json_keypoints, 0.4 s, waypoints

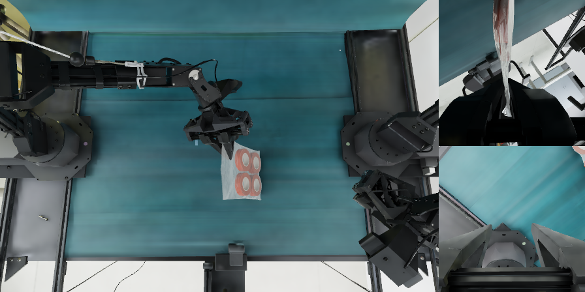R -168 -302 239, 1 10 -99, 67 74 8, 44. L -50 -28 160, -65 -36 -67, -2 -87 50, 2. Camera -155 -6 781, 20 0 -98, 0 -100 0
{"right": {"points": [-169.7, -314.0, 358.1, -189.9, -325.6, 236.1, -146.9, -278.0, 241.4]}, "left": {"points": [28.0, 15.5, 240.1, -50.2, -37.8, 165.5, -49.7, -18.7, 154.6]}}

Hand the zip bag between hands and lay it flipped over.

{"right": {"points": [-202.2, -423.1, 309.6, -224.4, -428.3, 188.7, -174.8, -407.7, 190.7]}, "left": {"points": [30.6, 86.5, 169.0, -47.2, 23.4, 102.3, -47.0, 39.2, 90.1]}}
